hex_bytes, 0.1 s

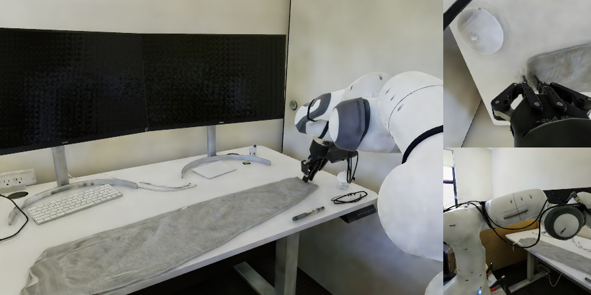R 335 481 1151, -19 95 24, -81 -2 -58, 24. Camera 505, 0 30 95, 100 0 0

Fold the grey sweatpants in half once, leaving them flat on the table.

7FF7FE7FA8087FC80BFF0
